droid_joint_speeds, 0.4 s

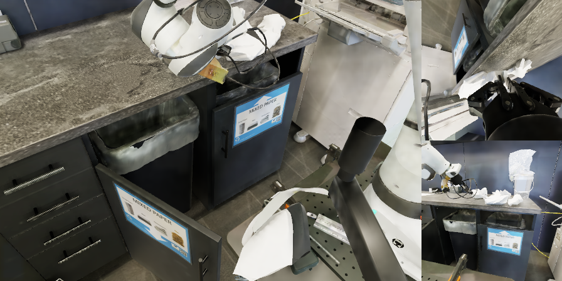R joints 27 29 3 -116 94 223 -24, 620 71 94, 65 -39 -66, 70 64 32, 17. Camera -100 553 581, 58 -40 -71, -57 -82 0

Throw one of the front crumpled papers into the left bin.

[0.00, -0.01, 0.00, -0.01, 0.00, 0.00, 0.00, 1.00]
